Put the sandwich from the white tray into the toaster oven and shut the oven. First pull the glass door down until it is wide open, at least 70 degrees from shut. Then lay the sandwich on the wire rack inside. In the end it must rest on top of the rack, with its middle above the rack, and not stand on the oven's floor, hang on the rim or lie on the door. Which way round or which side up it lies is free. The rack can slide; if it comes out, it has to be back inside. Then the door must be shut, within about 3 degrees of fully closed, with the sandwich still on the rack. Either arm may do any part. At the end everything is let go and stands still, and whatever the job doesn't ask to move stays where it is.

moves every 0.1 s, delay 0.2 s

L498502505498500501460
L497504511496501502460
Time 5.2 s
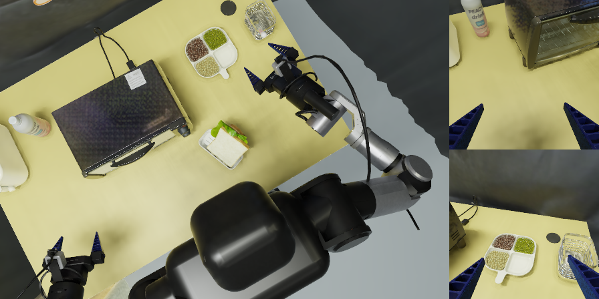C585 R526781346432529567569496572104e617743251 L393782211492560580599497513104e449727117

L498505514496502503461
L498505515496502503479e486503505
L499503511497502502492e491505504
L501501512498502503500
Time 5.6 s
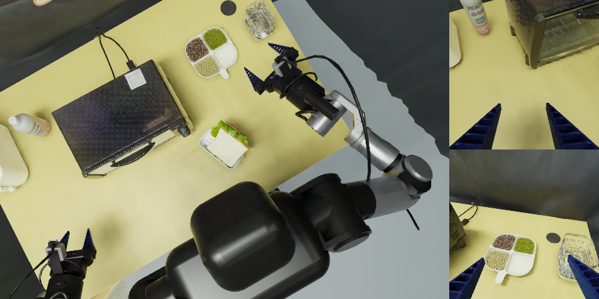C585 R526781346432529567569496572104e617743251 L392785215490565576599502512052e445725118

L500504513498502505500
L501504516498503506500
L501504515497502505500
L502504515497502505500
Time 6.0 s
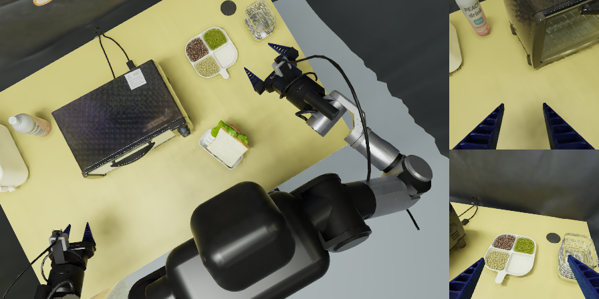C585 R526781346432529567569496572104e617743251 L391787220487567573599509509051e441726119

L502503513498502505500
L504502513499503507500
L505502514500503509500
L506503516500503509500
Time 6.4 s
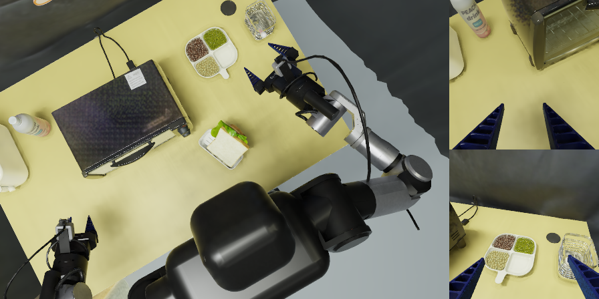C585 R526781346432529567569496572104e617743251 L391788225483568571598518506051e438727121

L506502513500503507500
L508501512501504509500
L509502512501504512500
L511502514502504511500
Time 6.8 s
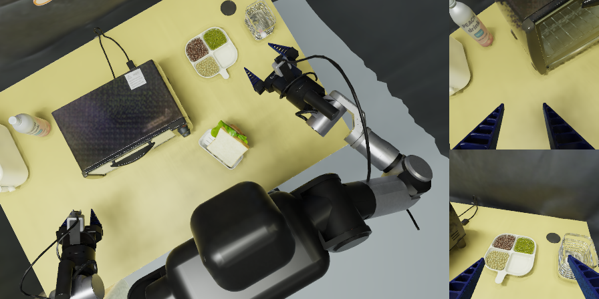C585 R526781346432529567569496572104e617743251 L393790230475565572594534501051e441734122

L512501513503504511500
L513500511504505511500
L512500510503505509500
L511501507503504510500
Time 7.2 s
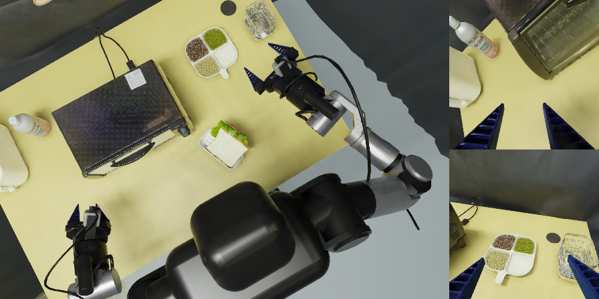C585 R526781346432529567569496572104e617743251 L398790235470557576587550497051e448740123

L513499508504505512500
L513501506503505509500
L512500506503505509500
L512501506503506511500
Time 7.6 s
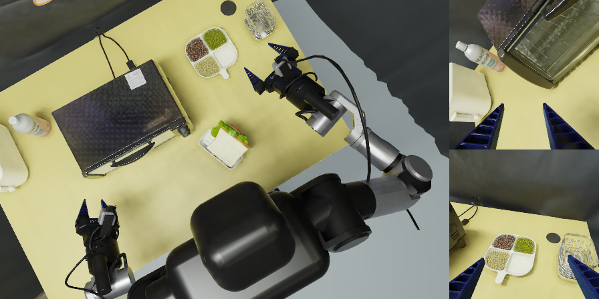C585 R526781346432529567569496572104e617743251 L402790237467549581578562494051e455743123

L512502505503505509500
L512502504503505509500
L513501505503506510500
L512502504503506509500
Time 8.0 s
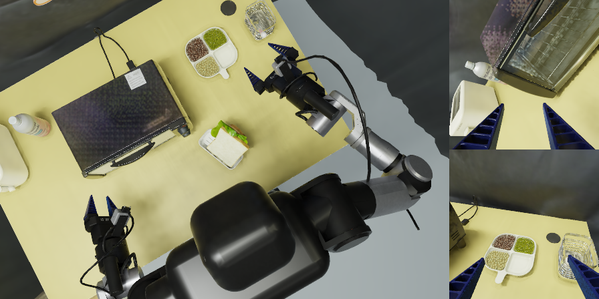C585 R526781346432529567569496572104e617743251 L407789240467539586566574491051e459743123

L512501505503507508500e495496498
L512501505502508509500
L512501505503507509500
L512501506503507509500
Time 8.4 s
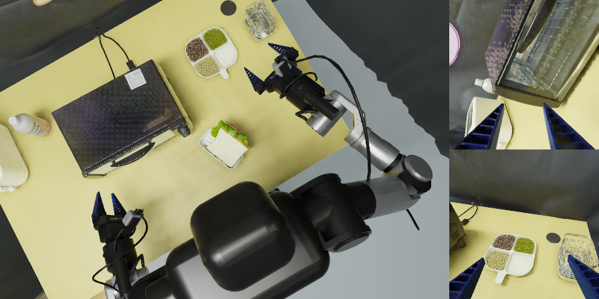C585 R526781346432529567569496572104e617743251 L412789242472531591554583489051e459742122

L513500507502508508500
L513499508502509508500
L512499509502509509500
L511499509501509508500e492503503
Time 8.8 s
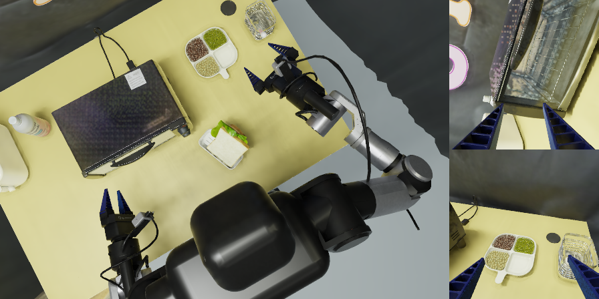C585 R526781346432529567569496572104e617743251 L417789245479524595541590487051e456742123

L512498509501509507500
L506498505501506505500
L506500506501506505500
L509499509500509506500
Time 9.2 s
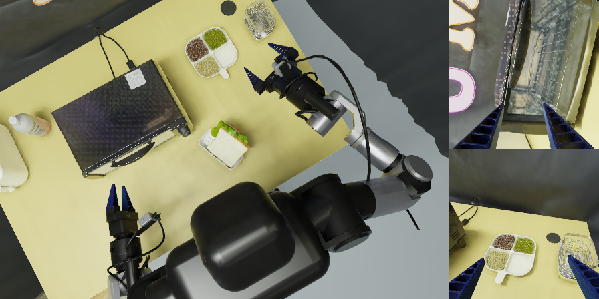C585 R526781346432529567569496572104e617743251 L421788248488520597531594484051e451743124

L511498511500510506500
L507499508500507505500e490502504
L506500508499507504500
L506498511499508504500
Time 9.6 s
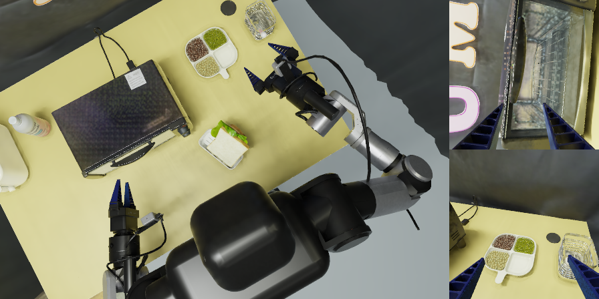C585 R526781346432529567569496572104e617743251 L426788252499520598520596481051e443742126

L509498513499510505500
L507499509499508504500
L504500509500503502500
L503501511
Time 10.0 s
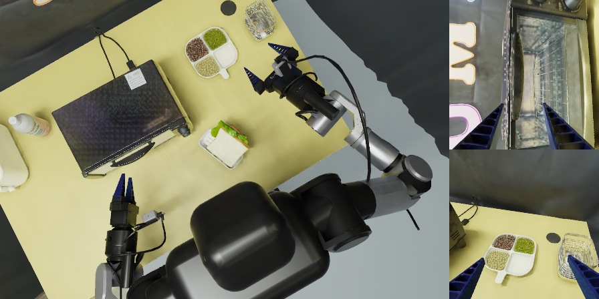C585 R526781346432529567569496572104e617743251 L428787256509521597512597478051e437742129

L502501511501500501500
L502500510
L502501509501500501500
L502500508
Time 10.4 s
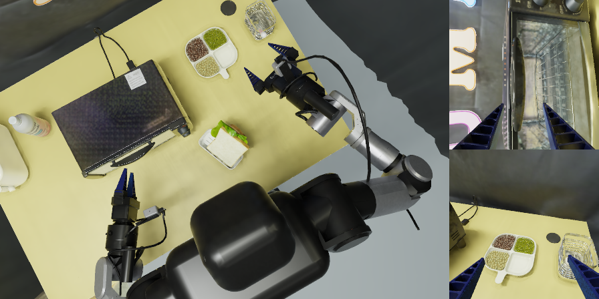C585 R526781346432529567569496572104e617743251 L429788259509521597511597478051e436744131

L501501507501500500500
L501500507
L501500506501500501500
L501500506
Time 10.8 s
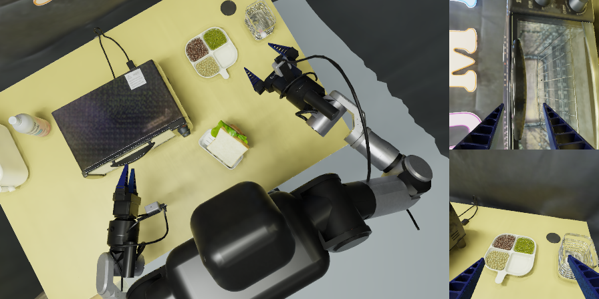C585 R526781346432529567569496572104e617743251 L430788263509519598511597480051e435747133

L500501505
L500500505
L500501504
L501500504
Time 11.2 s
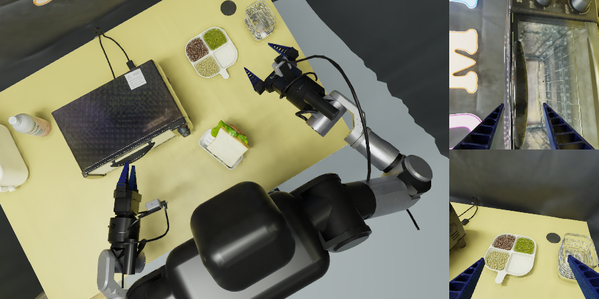C585 R526781346432529567569496572104e617743251 L430788264509519598510597480051e435748134

L500500504501500500500
L500500504
L501501504
L501500504
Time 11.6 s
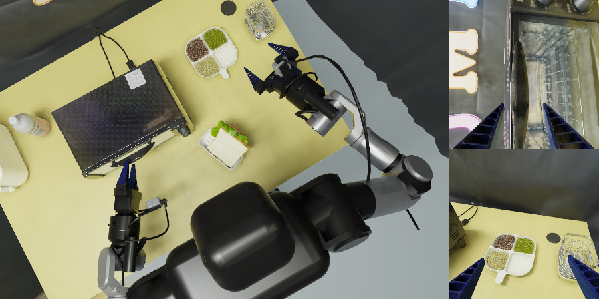C585 R526781346432529567569496572104e617743251 L430788266509518598510598481051e435749135

L500500504
L500500504
L501500504
L501500505501500501500
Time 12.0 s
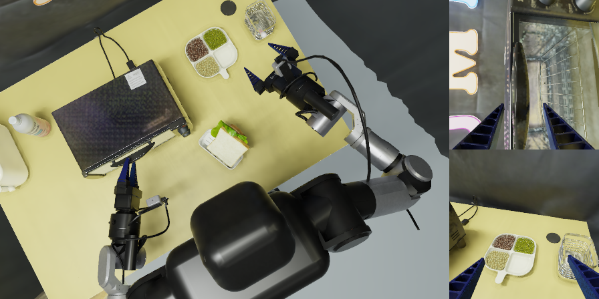C585 R526781346432529567569496572104e617743251 L431788267509518598510598481051e435750136

L500500503
hold
hold
hold
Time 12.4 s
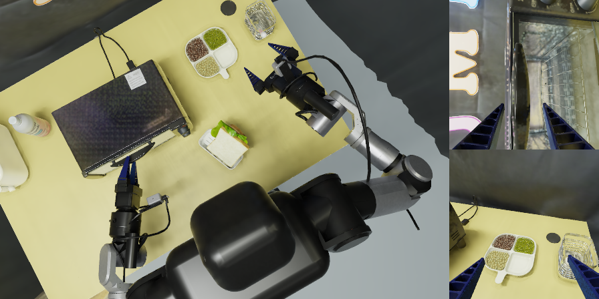C585 R526781346432529567569496572104e617743251 L431788268509518598509598482051e435751137

hold
L500500501500500500460
L500500501500500500460
L500500500500500500475
L500503499499500499488
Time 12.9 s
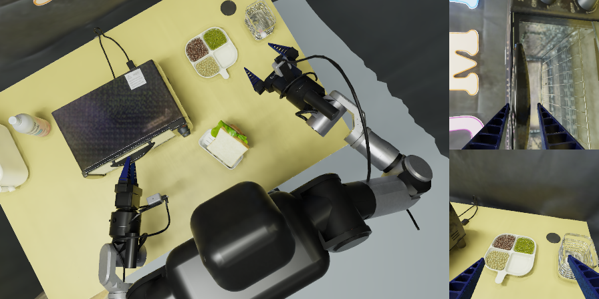C585 R526781346432529567569496572104e617743251 L431787268509517598509598483024e435751137

L500503499499500499488
L500503499499500499488
L503503494503499501490
L506504489506498503490
L506504489504498502490
L506505489504499502490
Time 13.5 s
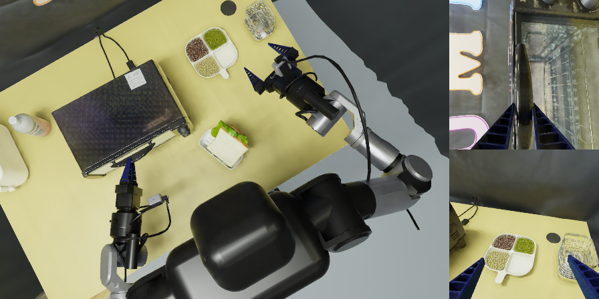C585 R526781346432529567569496572104e617743251 L432787266507512599506599488024e441753136

L507505487506500503490
L507506486507500503490
L506506487506500503490e530510502
L506507488506500503490e532511504
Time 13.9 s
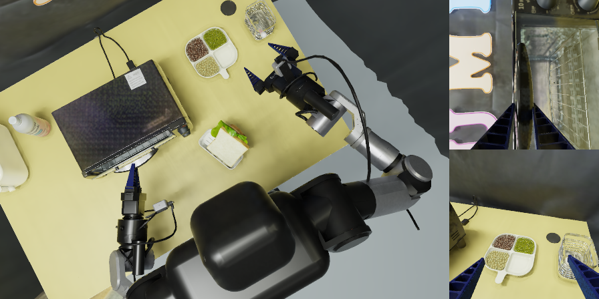C585 R526781346432529567569496572104e617743251 L434788262506502600501600498024e451757136

L506508487506500503490
L507509486506500503490
L506508487506500503490
L501505487501500500527e518502502
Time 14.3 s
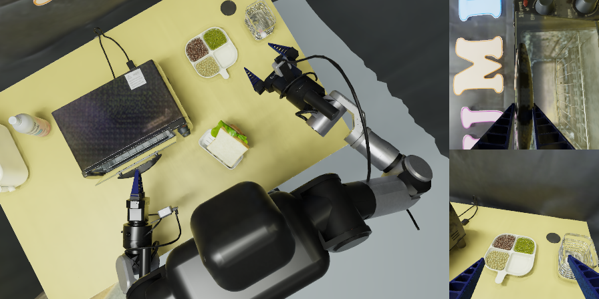C585 R526781346432529567569496572104e617743251 L437790258507492599495600508024e461760137

L495502487497500498527e513496495
L492497489498499499519
L493495491497500499500
L490496490496500498500
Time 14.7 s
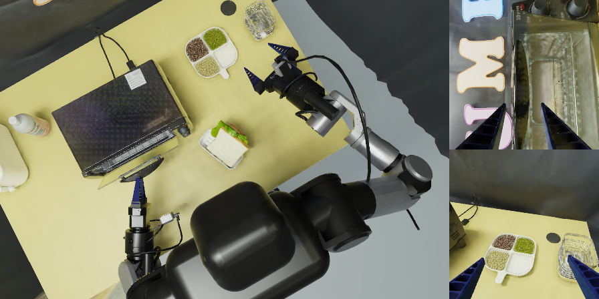C585 R526781346432529567569496572104e617743251 L436792254507494600497600506049e464760136

L488495490496500499500
L491495493497500499500
L490495494496500498500
L488495495495500497500
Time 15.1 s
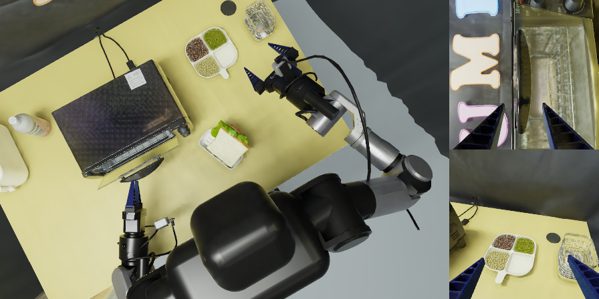C585 R526781346432529567569496572104e617743251 L432791250506501600501600499050e460755132

L486494495495500498500
L489495496496500498500
L489496497495500497500
L487496498494500497500
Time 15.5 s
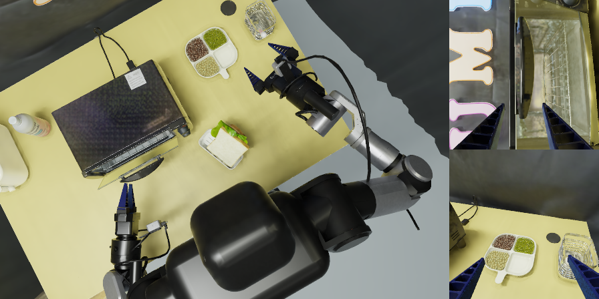C585 R526781346432529567569496572104e617743251 L427790248506507600504600492050e455751129

L486494499494501497500
L487494499495501497500
L491495500497500499500
L491497501495500498500
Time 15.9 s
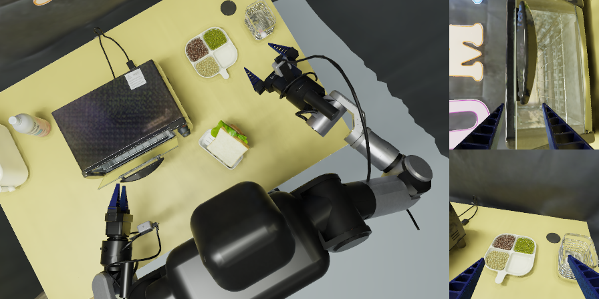C585 R526781346432529567569496572104e617743251 L421789248507516598509598483050e447745127

L488497502493501496500
L487496502493501496500
L487495503493500496500
L490499506494501497500
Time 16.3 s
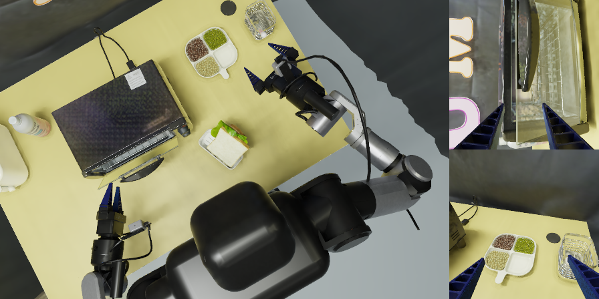C585 R526781346432529567569496572104e617743251 L416789248508525596515595474050e438739127

L491502508495501498500
L491505508495500497500
L491506508494501496500
L491506508494501497500
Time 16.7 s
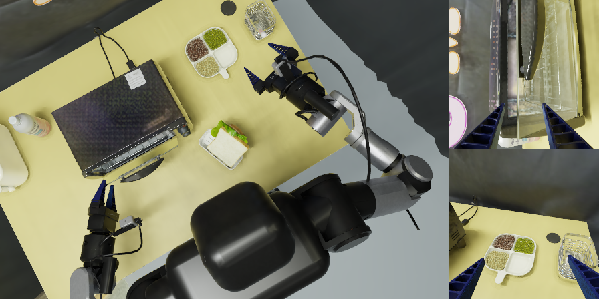C585 R526781346432529567569496572104e617743251 L411791251510535593520591464050e426732130

L491505508495500498500
L499505500497500498500
L504505493497501498500
L507507489497500498500
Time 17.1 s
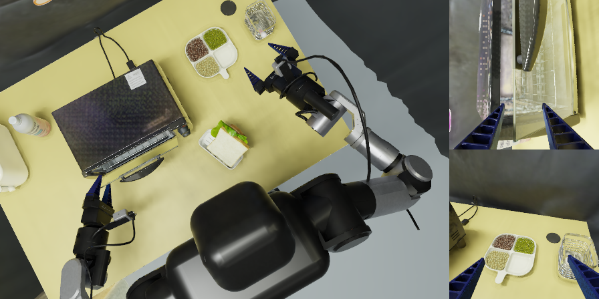C585 R526781346432529567569496572104e617743251 L409793252511540591522588458050e420729133

L508506490497500498500
L505503494
L506503493
L508505490499501499500
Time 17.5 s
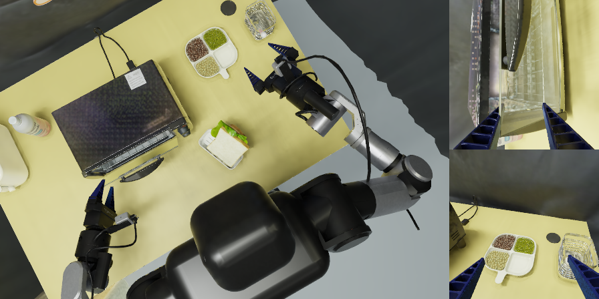C585 R526781346432529567569496572104e617743251 L411796248511544589524586455051e421727132

L509506488
L509506487498501499500
L506505491
L506504492499500499500
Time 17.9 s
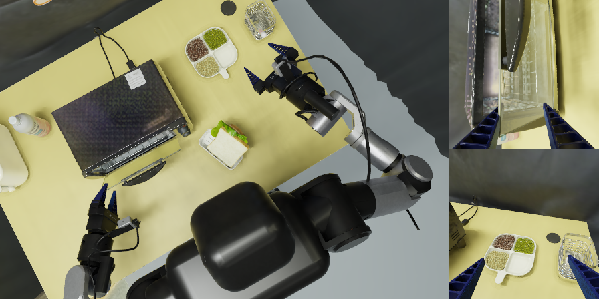C585 R526781346432529567569496572104e617743251 L413798244512545589525585454052e423727130

L507506489
L508507487498500499500
L508506487e504495495
L507505489499500499500
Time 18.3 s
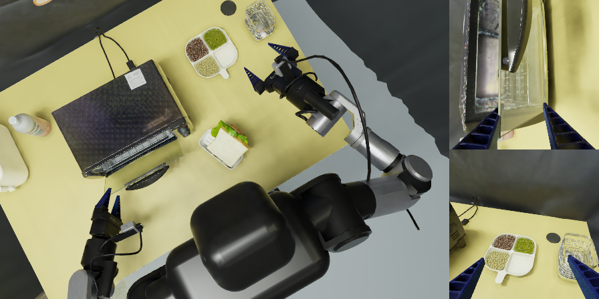C585 R526781346432529567569496572104e617743251 L415800240512546588526584452052e425726128

L508507490498500498500
L507508490
L507510489498501498500
L507510489
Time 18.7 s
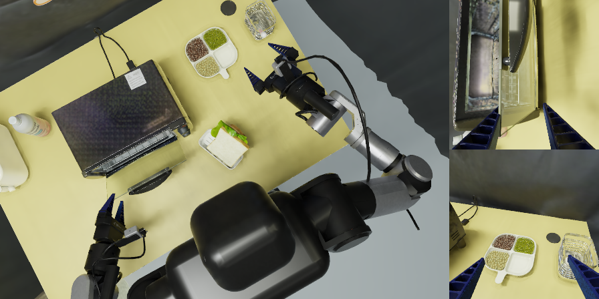C585 R526781346432529567569496572104e617743251 L418803236513548587527583451052e426725127

L507510489498500499500
L507510489498500499500
L506510489498500499500
L504507493
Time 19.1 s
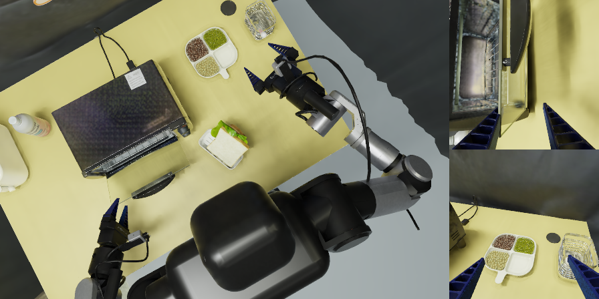C585 R526781346432529567569496572104e617743251 L420807232514550586528581449052e428725126

L504508494498500499500
L505510493
L505512492499500499500
L504512493499500499500
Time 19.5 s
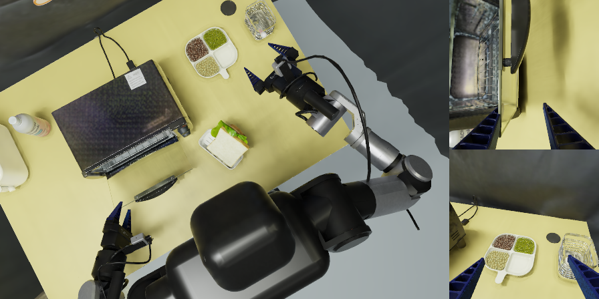C585 R526781346432529567569496572104e617743251 L422811229514552584529579447052e430726125

L504512493498500499500
L504511494
L503512495
L503512495499501499500
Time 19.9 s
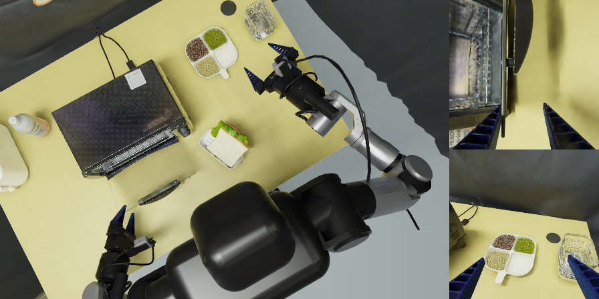C585 R526781346432529567569496572104e617743251 L424816226515553583530578445052e431729125

L502512496
L502511497
L502510497
L501507498499500499500
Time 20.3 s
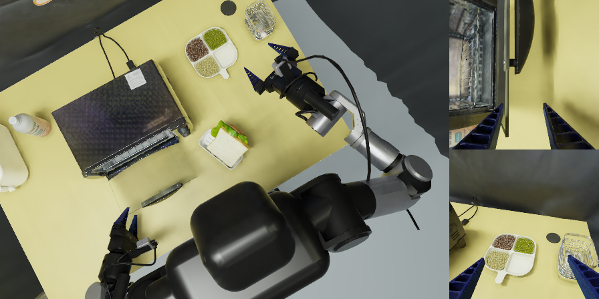C585 R526781346432529567569496572104e617743251 L425821224516554583530577444052e432731126

L501506499
L501506499
L500507499
L500506499
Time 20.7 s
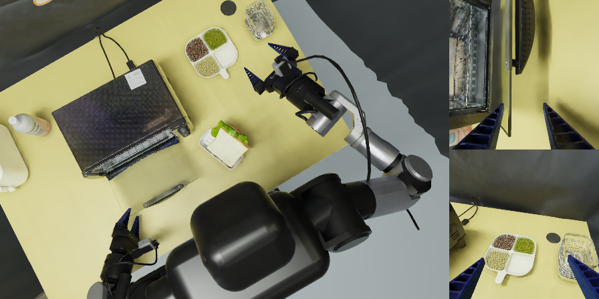C585 R526781346432529567569496572104e617743251 L425824223516555582531576443052e432733126

L500505500
L500505500
L500503500
L499492501502500502500
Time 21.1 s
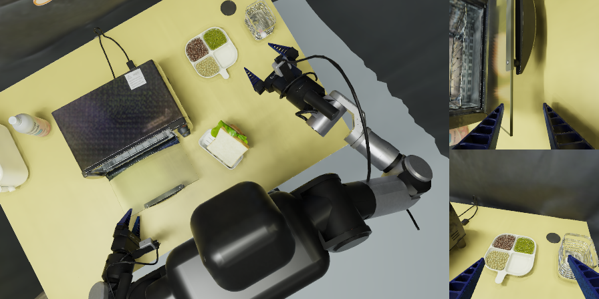C585 R526781346432529567569496572104e617743251 L425827223516555582531576443052e433734126

L499482503504500503500
L500486503503500501500
L500494502
L500497501
